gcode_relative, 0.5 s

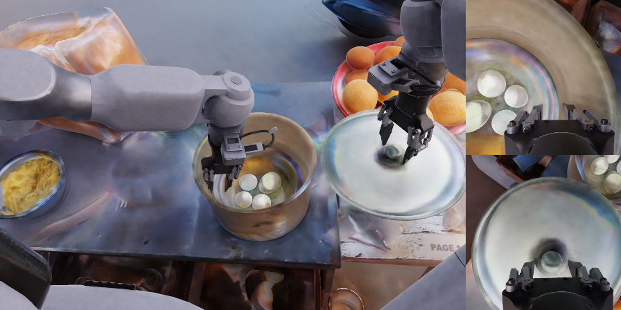R 479 -375 236, -2 3 -100, 82 57 0, 55. L 476 8 83, -8 24 -97, -30 92 26, 34. Camera 1 -205 856, 59 19 -78, 12 -98 -15

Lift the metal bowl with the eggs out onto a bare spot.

T1 G91 G1 X0.0 Y0.0 Z0.0 A0.0 B0.0 C0.0 S14.3
T2 G91 G1 X0.1 Y-1.9 Z-18.0 A0.0 B0.0 C0.0 S34.4
